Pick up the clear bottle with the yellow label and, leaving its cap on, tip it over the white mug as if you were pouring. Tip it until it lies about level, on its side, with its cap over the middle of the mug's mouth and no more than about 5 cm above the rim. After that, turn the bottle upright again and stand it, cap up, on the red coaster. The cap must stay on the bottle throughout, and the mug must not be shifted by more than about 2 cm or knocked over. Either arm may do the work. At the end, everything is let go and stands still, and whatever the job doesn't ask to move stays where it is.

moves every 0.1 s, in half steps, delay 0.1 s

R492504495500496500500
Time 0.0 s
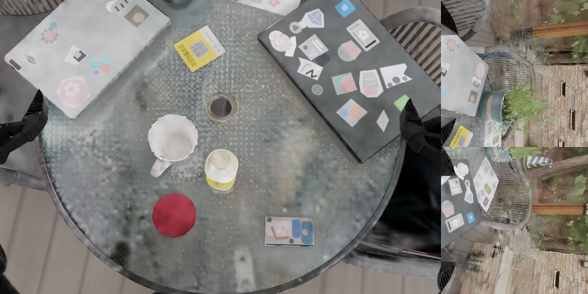C576 R583663317479526594597499522094e572692198 L417666326529527592595500470095e421694208

R483508489500492500500
R464518475498484500500
R447526464498478500500
R464520475500484500500e518492450
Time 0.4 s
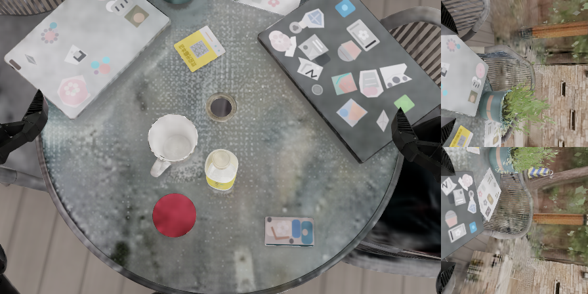C576 R576666313469526591594498533094e572692193 L417666326529527592595500470095e421694208

R464522475500486500500e520490448
R457528467498484498500
R447532464496482500500
R443528464498482500500
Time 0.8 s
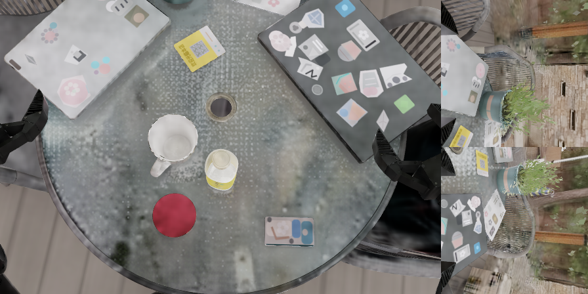C576 R569669308460526588591498542094e574690184 L417666326529527592595500470095e421694208

R441530463498482500500e513480441
R443530464498482500500e523476442
R447532464498482498500
R441532463498480500500
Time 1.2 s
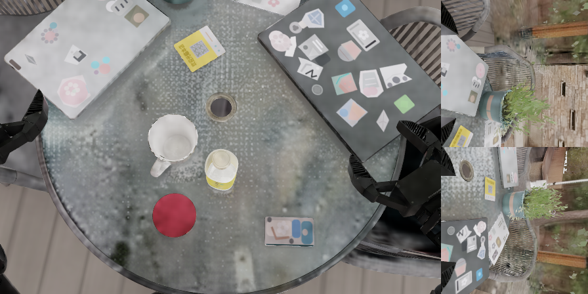C576 R558675301449527582585498553094e575687173 L417666326529527592595500470095e421694208

R443532464498482500500
R443532466498482500500e525474464
R439532465498480500500e532472467
R445534466496482498500
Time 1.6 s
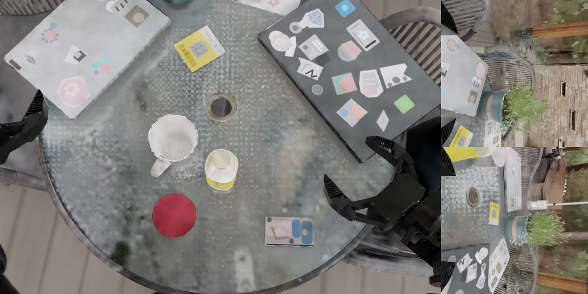C576 R545681293438527573576498565094e578683166 L417666326529527592595500470095e421694208

R443532466496482500500
R439530467498480500500
R441532469498482500500
R439532471498482500500
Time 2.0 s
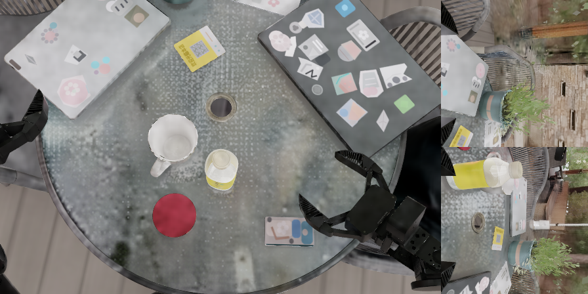C576 R533687287429528565567498574094e581680163 L417666326529527592595500470095e421694208

R438530473498480500500e518494505
R442528477498482500500e519496509
R465518487498490500500
R471514492498490500500
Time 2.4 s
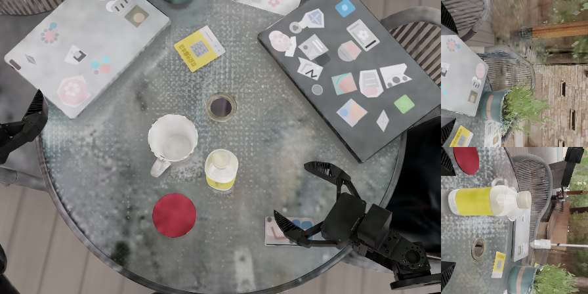C576 R523691282423529556559499581094e583679163 L417666326529527592595500470095e421694208

R469514494500488500500
R469512494500488500500
R474510496500490500500
R480508498500492500500
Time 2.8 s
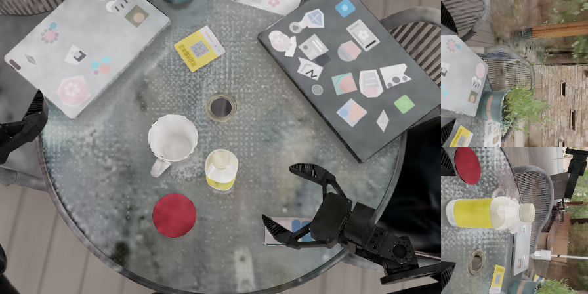C576 R517694281418529550552499585094e584680166 L417666326529527592595500470095e421694208

R484508497500494500500
R490504497
R490504499500496500500
R486504501500494500500
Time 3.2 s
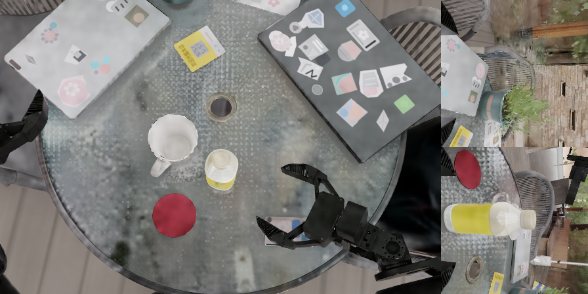C576 R515695281417529547549500587094e585681168 L417666326529527592595500470095e421694208

R484504503500494500500
R488504503
R494504500
hold
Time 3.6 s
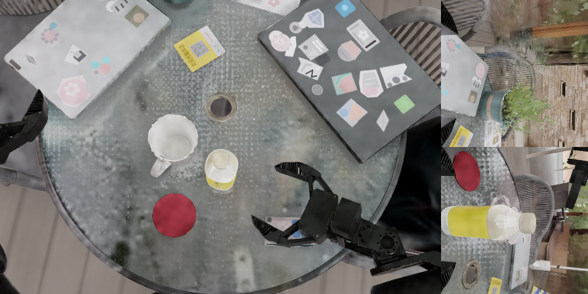C576 R513696281416529545547499588094e585682170 L417666326529527592595500470095e421694208

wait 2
R491504507
R483506513
R464514525
R454518530
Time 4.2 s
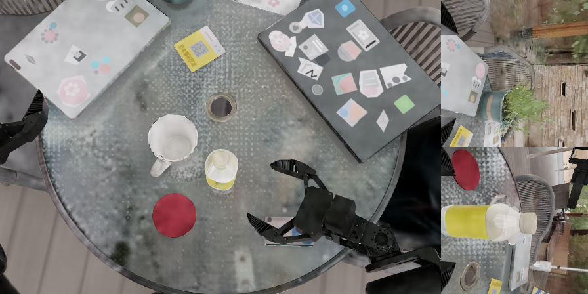C576 R509698284416530545547499588094e584684173 L417666326529527592595500470095e421694208

R460512523
R467510519
R469510517
R471510514
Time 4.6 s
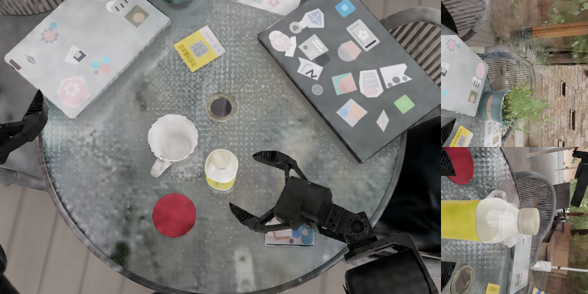C576 R503700288416529545547499588094e581687178 L417666326529527592595500470095e421694208

R477508514
R483506511
R487504507
R492502505
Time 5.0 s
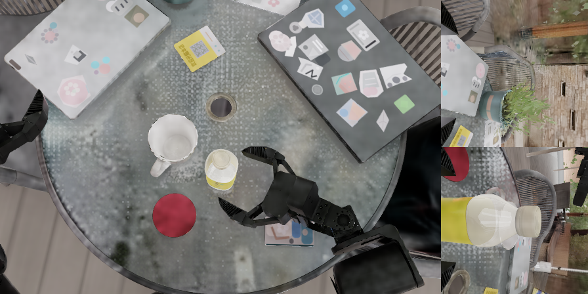C576 R498701290416529545547499588094e578688182 L417666326529527592595500470095e421694208

R490502505
R489504507
R487504507
R491504507
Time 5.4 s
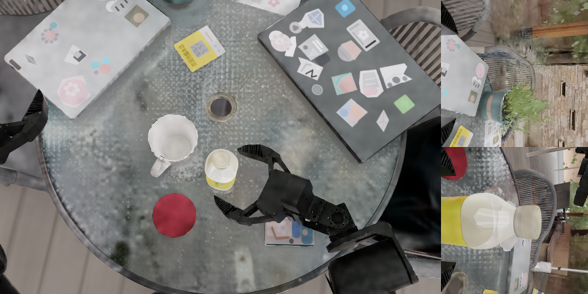C576 R496702291416529545547499588094e577689183 L417666326529527592595500470095e421694208

R494502502500498500460e507500509
R498502500500498500460e509498507
R500500500500500500460
R498498500500500500460
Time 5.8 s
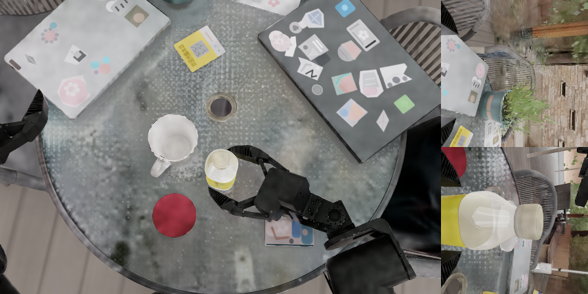C576 R495703292416530545547499589059e578689185 L417666326529527592595500470095e421694208

R498498500500500500460
R498498500500500502460
R500500500500500502460
R500500500500500500460
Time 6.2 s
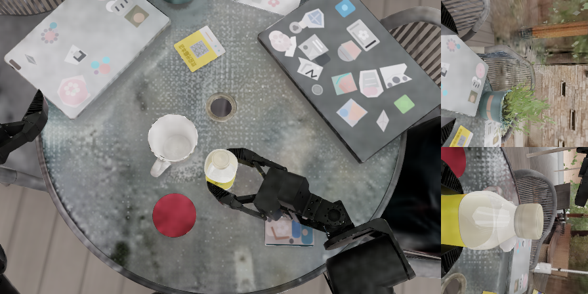C576 R495703292415529544546500589058e578689185 L417666326529527592595500470095e421694208

hold
hold
hold
hold
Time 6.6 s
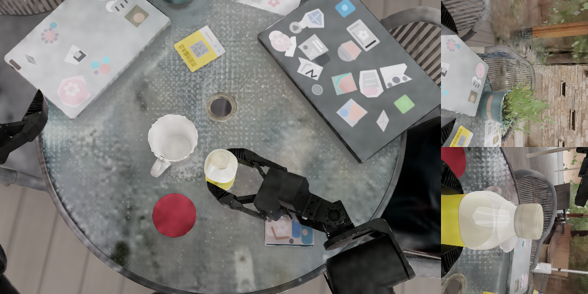C576 R495703292415529544546500589058e578689185 L417666326529527592595500470095e421694208

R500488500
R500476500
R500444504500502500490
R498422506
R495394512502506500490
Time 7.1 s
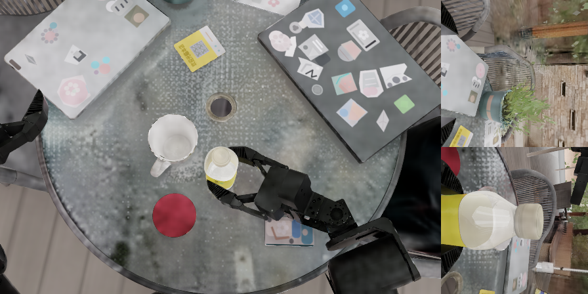C576 R495694292416531545548501588058e577690189 L417666326529527592595500470095e421694208

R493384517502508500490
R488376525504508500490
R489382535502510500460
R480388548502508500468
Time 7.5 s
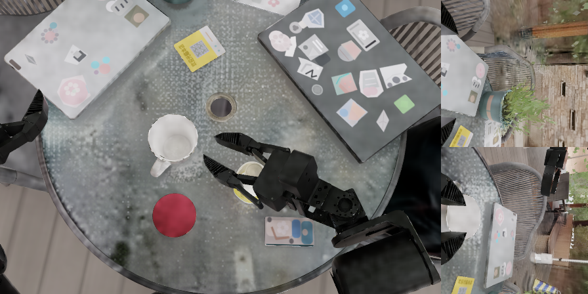C576 R494672297420532551554502584019e573691202 L417666326529527592595500470095e421694208

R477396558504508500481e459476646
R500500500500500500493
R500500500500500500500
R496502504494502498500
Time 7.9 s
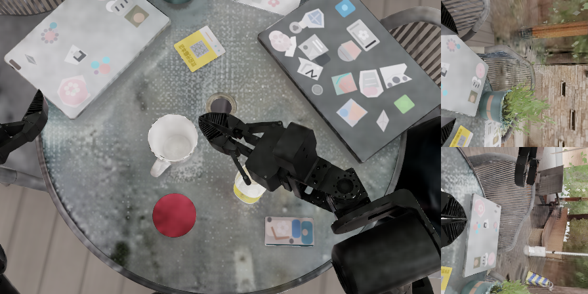C576 R493666302422534553557502582000e569690217 L417666326529527592595500470095e421694208

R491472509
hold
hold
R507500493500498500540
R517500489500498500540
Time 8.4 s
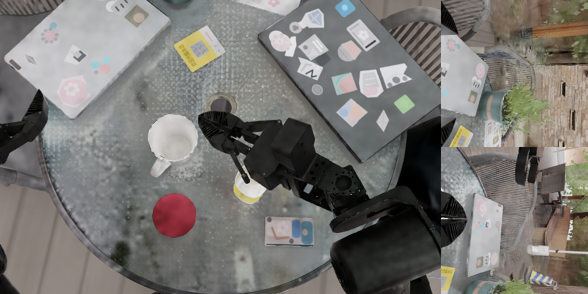C576 R492662303421532553556501583003e569690218 L417666326529527592595500470095e421694208

R540498479500496500540
R556498467500492500540
R541500481500496500540
R540502479500498500540e543492464
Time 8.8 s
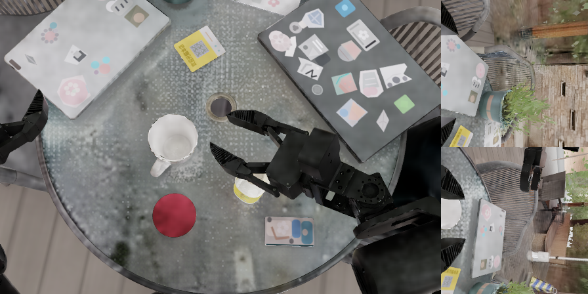C576 R499662298419532550553501585055e575689213 L417666326529527592595500470095e421694208

R551502466500494502533e554490448
R562504475502498500520
R558510469500496500510
R559514465500494500500
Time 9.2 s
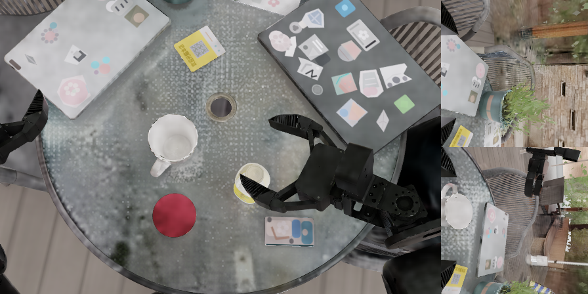C576 R510662291416530546548501588095e584687202 L417666326529527592595500470095e421694208

R558516469
R556524469500496500500
R555532465500494500500
R552536472
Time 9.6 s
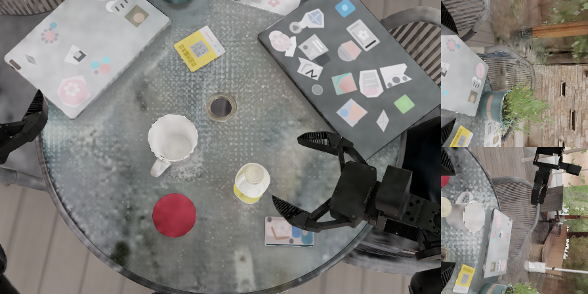C576 R521666284414530542544500590095e588684187 L417666326529527592595500470095e421694208

R544546474498498498500
R538558475500494500500e509476433
R534558479498494500500
R523566484496496500500
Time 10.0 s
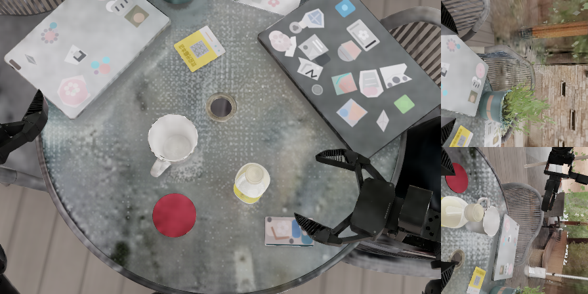C576 R528675279413529539540500591095e590681175 L417666326529527592595500470095e421694208

R511568491498496500500
R503566490496494500500
R502540494
R498532498
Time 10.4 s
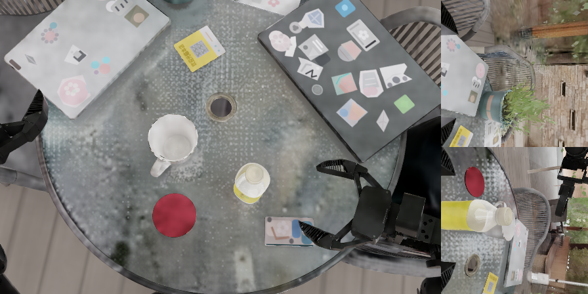C576 R530686278412530536538500593095e589679170 L417666326529527592595500470095e421694208

R494532498500496500500
R494532498
R496526500500496502500
R498520500
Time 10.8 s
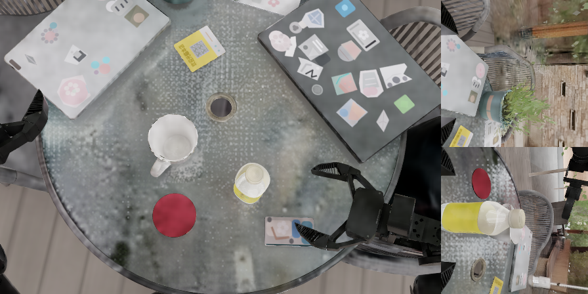C576 R529691277411529534535500593095e589680170 L417666326529527592595500470095e421694208

R498520500
R498510500
R498510500
R496514500500498500500
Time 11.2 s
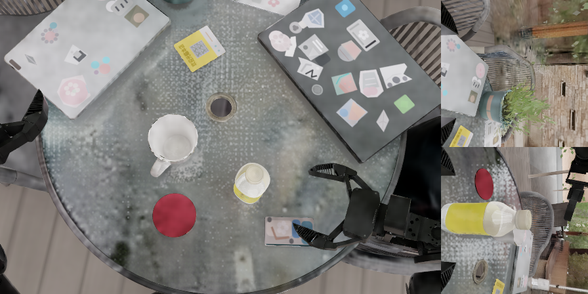C576 R528694277410529534535500594095e588680171 L417666326529527592595500470095e421694208

R496516500
R496512502
R498506500
hold
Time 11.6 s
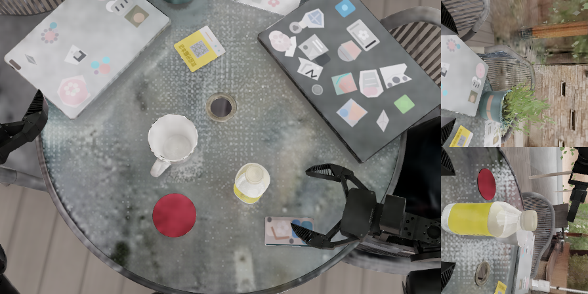C576 R528696278410529533534500594095e588681171 L417666326529527592595500470095e421694208

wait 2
R490504505
R483506507
R459512515
R447518520
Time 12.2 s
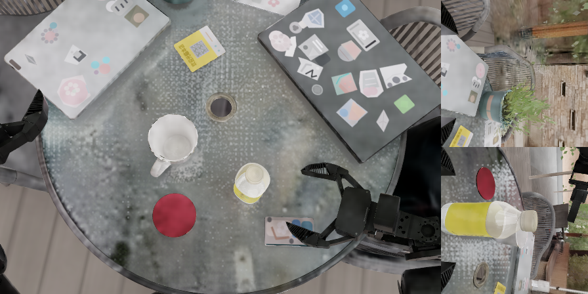C576 R525697279410529533534500594095e587681172 L417666326529527592595500470095e421694208

R455514514
R465510511
R469510513
R471508510
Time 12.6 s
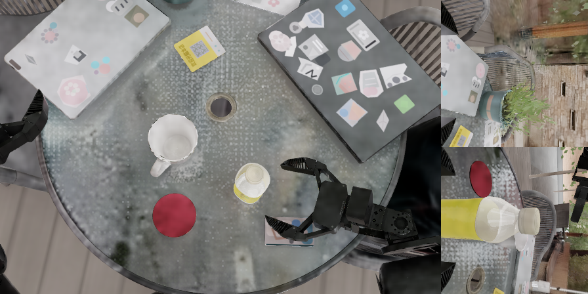C576 R516700282410529533534500594095e584684176 L417666326529527592595500470095e421694208

R477508508
R481508508
R485506507
R490504503
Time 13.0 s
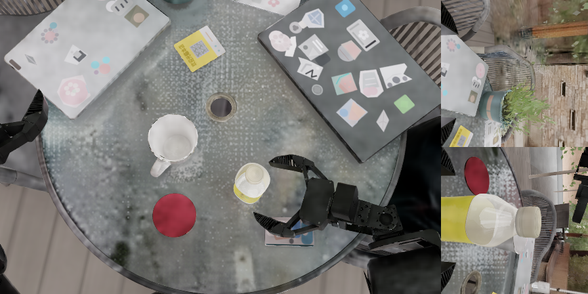C576 R511702284410529533534500594095e583686178 L417666326529527592595500470095e421694208

R490504503
R488504505
R486504505
R490504505
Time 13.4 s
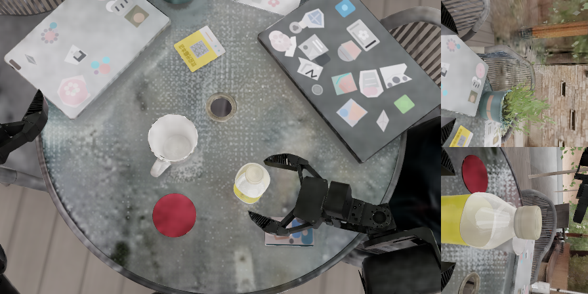C576 R509702284410529533534500594095e582686179 L417666326529527592595500470095e421694208

R494504502500498500460
R498502502500498500460
R500500500500500500460
R500500500500500500460
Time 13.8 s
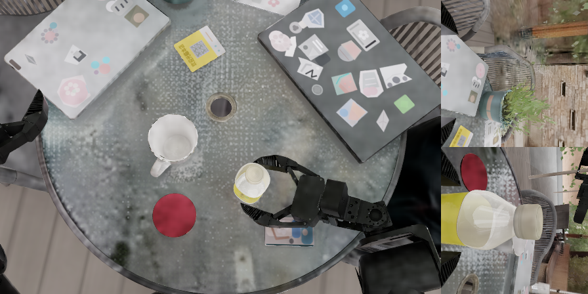C576 R508703285410529532534500594060e581687180 L417666326529527592595500470095e421694208

R500500500500500500460
R500500500500500500460
R500500500500500500460
R500500500500500500460
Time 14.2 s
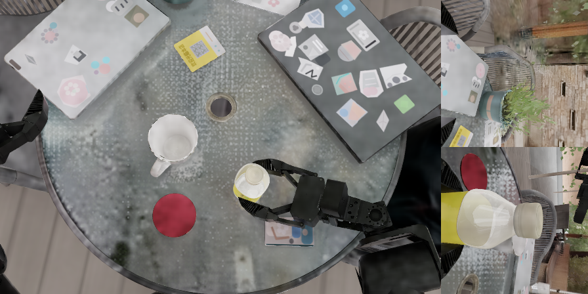C576 R508703285410529532534500594059e581687180 L417666326529527592595500470095e421694208

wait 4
R500490500
R500480500
R498452506500504500490
R497430510500506498490
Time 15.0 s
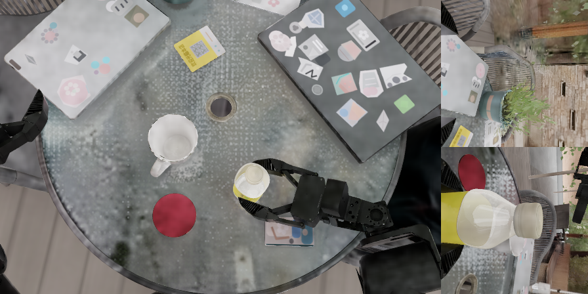C576 R508700285410530533534501594059e581687181 L417666326529527592595500470095e421694208

R486410527502514498490
R479404540502522498490
R470410551502524500490
R463420561504524500490
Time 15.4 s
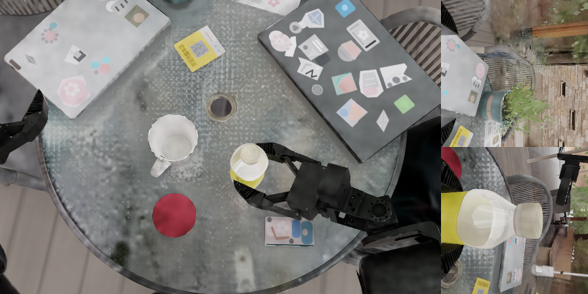C576 R505683293417532545548502587059e578689189 L417666326529527592595500470095e421694208

R461442561506518498490
R460456557508514495490
R468470553506512496490
R466480553511510491490e497494564
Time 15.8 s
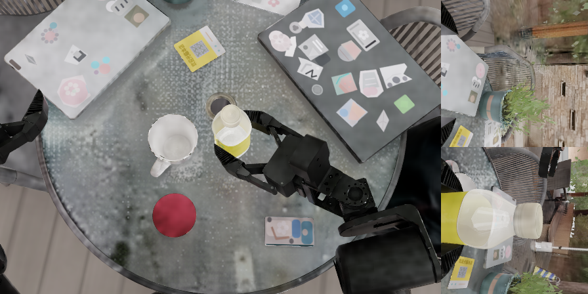C576 R499675304424533556559498581059e572692203 L417666326529527592595500470095e421694208

R465490561517510485490e507488564
R466496555515506485490
R466506553515504485490
R466516557517506483490
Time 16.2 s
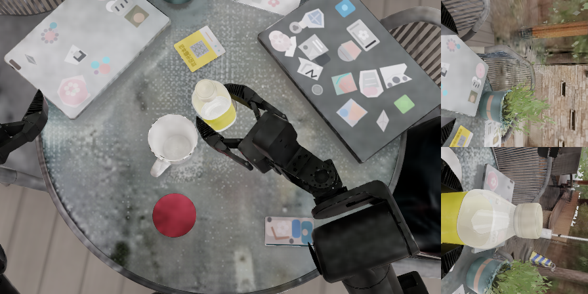C576 R493673317432533565563482575059e571690215 L417666326529527592595500470095e421694208

R468520549513504485490
R478512528507502491490e508488529
R488514521507500491490e518488523
R492520521509500487490
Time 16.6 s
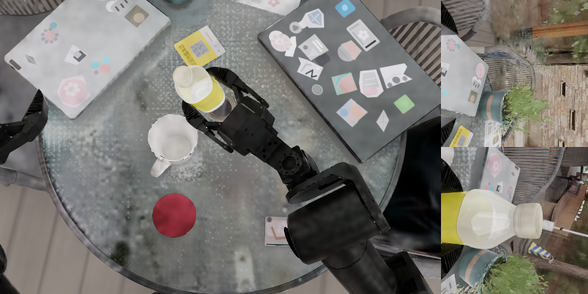C576 R488676325436534569563471572059e571688221 L417666326529527592595500470095e421694208

R491524519509500489490
R491518513507500491490
R495516512505500492490
R493510511506500494490
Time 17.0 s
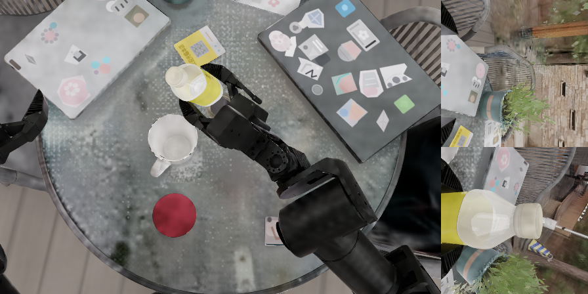C576 R486681328439534571561463570059e572687223 L417666326529527592595500470095e421694208

R499506508
R498508504506498494490e521488512
R500510504511496487490e529484516
R500514504513494483490
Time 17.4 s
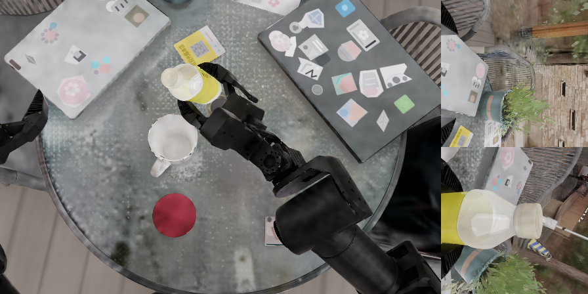C576 R486683329440534572558456569059e575686225 L417666326529527592595500470095e421694208

R496510502509496489490
R498504502504498496490
hold
hold
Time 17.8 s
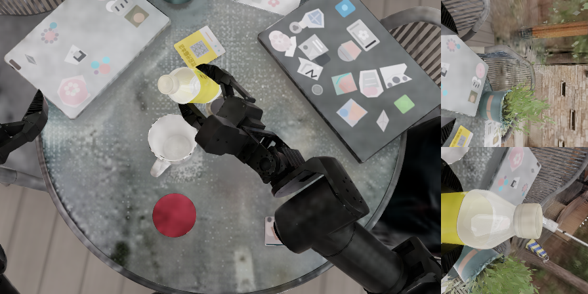C576 R486684329440535572554451568059e577684226 L417666326529527592595500470095e421694208

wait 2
R500498500509496489490
R500498500518492478490
R500500500528484468490
R498502498533480459490
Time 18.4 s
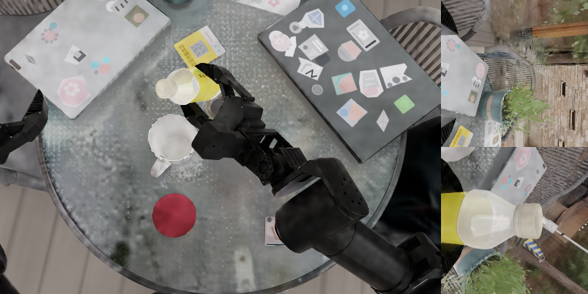C576 R486683329440534573542436564059e582680230 L417666326529527592595500470095e421694208

R500504500538478451490
R496502498542474448490
R500504500542474446490
R500504498542474446490
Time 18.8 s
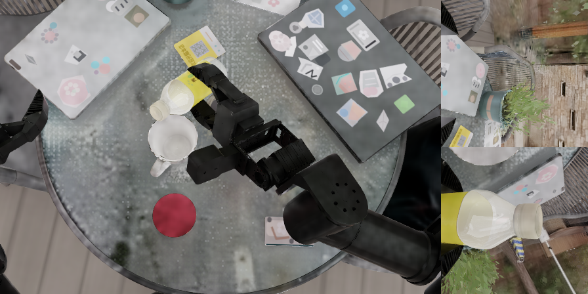C576 R486684329440534573503410544059e591670236 L417666326529527592595500470095e421694208

R498502498540476449490
R500504500540478451490
R500502500529484466490
R502504502516490479490
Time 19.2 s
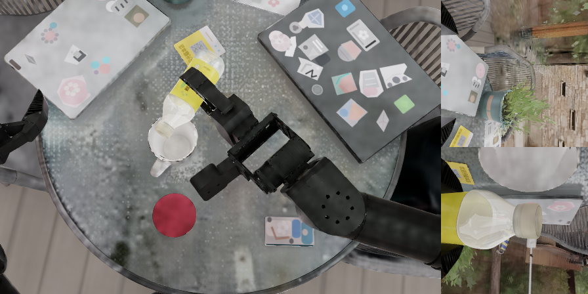C576 R486684329440534573467407517059e596662241 L417666326529527592595500470095e421694208

R500500502507494489490
hold
hold
hold
